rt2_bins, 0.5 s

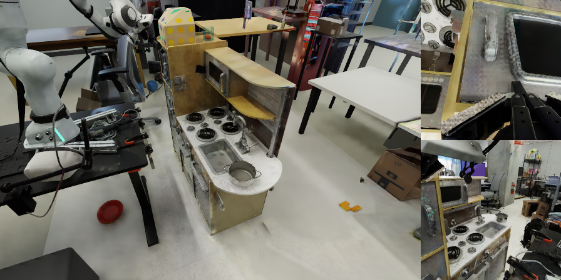R 562 344 417, 55 13 -82, -23 97 0, 0. Camera 389 -976 786, 26 73 -63, 94 -34 -1

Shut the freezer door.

0 125 125 128 128 128 128 254
